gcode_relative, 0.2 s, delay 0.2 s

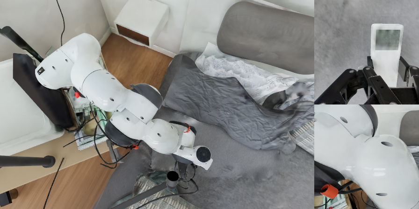R 369 -499 46, 0 0 -100, 19 98 0, 42. Camera 167 -456 1215, 11 28 -95, 93 -37 0

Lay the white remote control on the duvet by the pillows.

G91 G1 X0.6 Y0.3 Z-9.2 A0.0 B0.0 C0.0 S1.5
